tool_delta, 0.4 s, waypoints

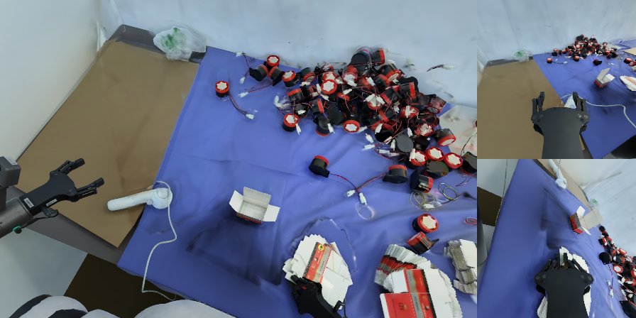R 145 781 61, -57 41 71, 35 -66 66, 11. L -358 581 284, 62 29 73, 76 1 -65, 72. Camera 807, 0 88 48, 100 0 0

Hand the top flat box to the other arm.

R514516490485500477489 L518500526496505515491
